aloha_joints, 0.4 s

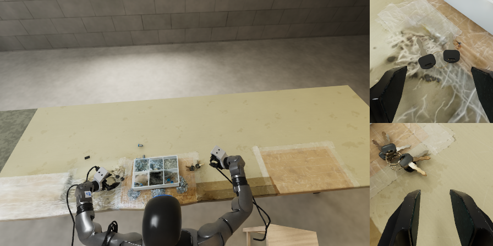R joints -63 -65 27 28 32 37 65, 374 -215 61, 45 55 -70, 77 -63 -1, 29. L joints -47 81 -27 36 -43 17 -65, 335 298 30, 55 -53 -64, -69 -73 0, 66. Camera -114 -61 963, 65 -2 -76, -7 -100 -3
[-0.817, 1.409, -0.470, 0.632, -0.753, 0.303, -1.127, 0.81, -1.093, -1.128, 0.469, 0.491, 0.558, 0.640, 1.137, 0.35]

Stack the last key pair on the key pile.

[-0.817, 1.409, -0.470, 0.632, -0.753, 0.303, -1.127, 0.81, -1.083, -1.168, 0.445, 0.604, 0.561, 0.572, 1.182, 0.35]
